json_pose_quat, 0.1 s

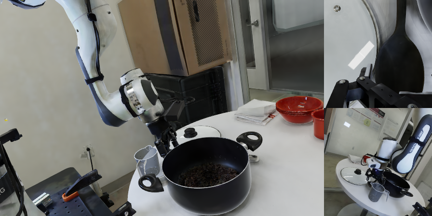R 497 96 32, 15 -22 -96, -82 -58 1, 84. Camera 93 -501 469, 52 79 -32, 76 -60 -23
{"arm": {"position": [0.497, 0.096, 0.032], "rotation": [0.065, 0.880, -0.455, 0.119], "gripper": 0.084}}

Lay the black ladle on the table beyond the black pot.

{"arm": {"position": [0.497, 0.097, 0.025], "rotation": [0.062, 0.877, -0.461, 0.121]}}
